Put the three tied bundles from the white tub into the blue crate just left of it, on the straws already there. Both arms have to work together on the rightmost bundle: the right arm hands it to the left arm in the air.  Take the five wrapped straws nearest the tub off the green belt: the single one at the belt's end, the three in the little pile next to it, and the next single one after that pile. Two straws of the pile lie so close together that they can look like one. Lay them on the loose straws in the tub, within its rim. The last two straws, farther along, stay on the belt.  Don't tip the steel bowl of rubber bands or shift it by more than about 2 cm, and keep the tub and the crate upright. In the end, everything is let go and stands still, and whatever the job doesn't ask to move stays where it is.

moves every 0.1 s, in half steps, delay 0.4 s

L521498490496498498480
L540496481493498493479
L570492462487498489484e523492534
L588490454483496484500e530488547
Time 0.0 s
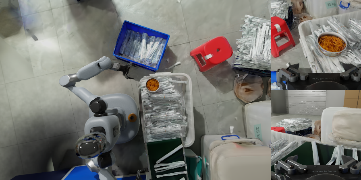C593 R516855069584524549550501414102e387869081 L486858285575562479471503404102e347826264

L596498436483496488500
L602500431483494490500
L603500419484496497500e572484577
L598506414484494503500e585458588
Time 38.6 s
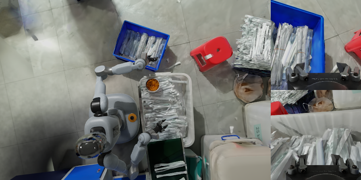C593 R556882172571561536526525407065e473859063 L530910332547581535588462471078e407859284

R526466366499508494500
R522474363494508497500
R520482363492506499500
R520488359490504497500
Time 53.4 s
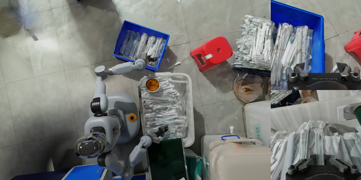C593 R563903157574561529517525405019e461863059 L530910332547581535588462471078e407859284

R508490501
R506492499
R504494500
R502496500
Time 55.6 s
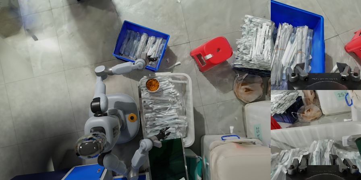C593 R562870160574561529516525405047e475856060 L530910332547581535588462471078e407859284

hold
hold
hold
hold
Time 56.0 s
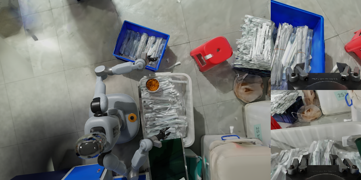C593 R562870160574561529516525405047e476855060 L530910332547581535588462471078e407859284

hold
hold
hold
hold
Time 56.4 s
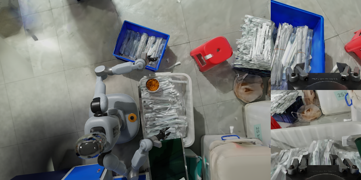C593 R562871160574561529516525405047e476855060 L530910332547581535588462471078e407859284

hold
hold
hold
hold
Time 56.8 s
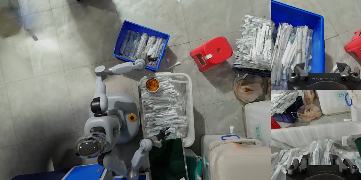C593 R562871160574561529516525405047e476855060 L530910332547581535588462471078e407859284

done
